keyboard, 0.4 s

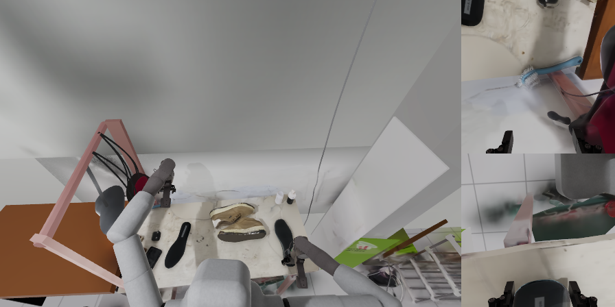R 313 1205 319, 0 100 0, -100 0 6, 64. L -397 939 629, -34 93 15, -93 -31 -18, 70. Camera 1227, -1 71 71, 100 2 0

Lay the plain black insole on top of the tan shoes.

R> a47 r73 w19 e11 j1 x14
